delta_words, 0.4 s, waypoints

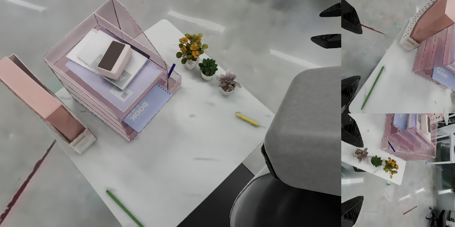R 411 608 524, -73 57 37, 45 0 89, 92. L -235 674 -46, -11 80 59, 94 28 -20, 81. Camera 970, 0 92 38, 100 0 0

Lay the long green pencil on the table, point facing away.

L right 21 down 59 away 23 tipnear 15 cw 27 tipleft 7 close 18
